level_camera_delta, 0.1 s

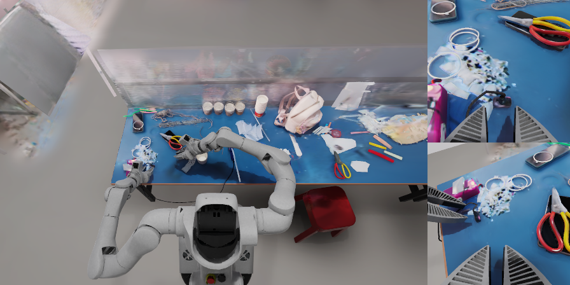R -233 1194 562, -67 73 13, 37 17 91, 17. L -418 1278 511, 6 78 62, 99 1 -11, 37. Camera 1328, -1 88 48, 100 1 0

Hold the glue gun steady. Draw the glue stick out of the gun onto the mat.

R500500500500500500499 L504501493499501499501
